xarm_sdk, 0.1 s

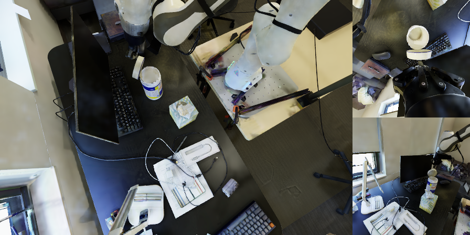R 494 -235 314, 18 -17 -97, 70 71 0, 1. Camera 562 235 873, -16 -24 -96, -87 49 2
arm.set_servo_cartesian([494.0, -234.6, 314.2, 179.7, 14.6, 135.3])
arm.set_gripper_position(6)

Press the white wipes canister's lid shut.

arm.set_servo_cartesian([497.3, -233.2, 283.0, 180.1, 9.6, 135.4])
arm.set_gripper_position(2)
